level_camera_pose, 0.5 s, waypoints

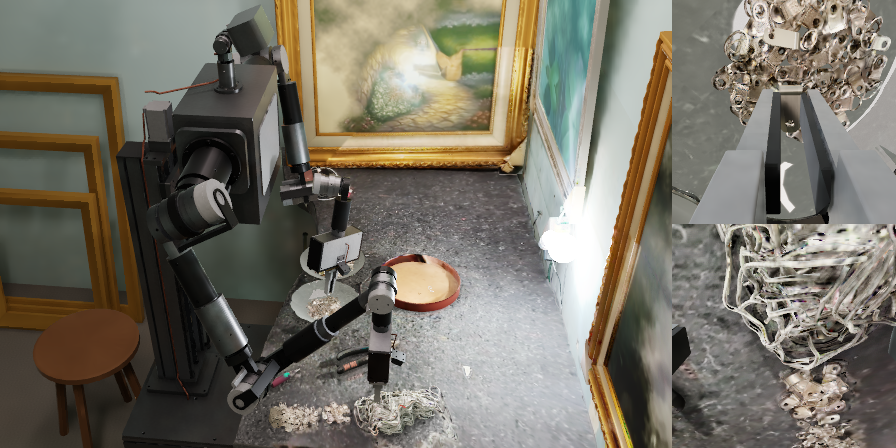R 94 1203 1141, -1 100 0, -10 0 -99, 82. L -18 1239 1507, -14 97 -18, -70 -23 -68, 7. Camera 1287, 0 56 83, 100 0 0
R523801535499600500490500401082 L495810627486597482430477432007

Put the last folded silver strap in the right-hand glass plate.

L494812626485597481430476433000
